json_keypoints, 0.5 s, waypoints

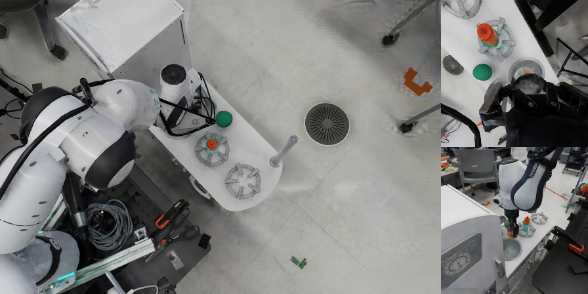R 563 140 119, -4 -1 -100, -83 55 3, 65. Camera 391 -257 1376, 15 17 -97, 75 -66 0
{"arm": {"points": [567.8, 140.2, 238.8, 598.0, 116.1, 117.5, 527.1, 163.0, 120.4]}}

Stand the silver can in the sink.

{"arm": {"points": [573.0, 175.6, 156.4, 592.7, 166.6, 36.2, 551.7, 185.7, 36.6]}}
